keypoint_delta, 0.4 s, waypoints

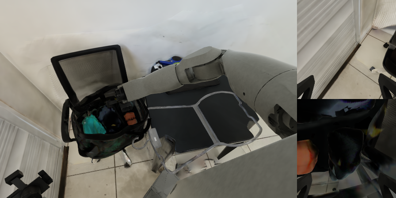R -150 828 504, -12 94 31, -37 -34 87, 89. L -493 726 42, -63 64 45, 67 14 73, 89. Base. Head -49 57. Camera 838, 1 84 54, 100 -1 0

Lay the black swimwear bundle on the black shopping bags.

R486573522499499500510499505 B500500500
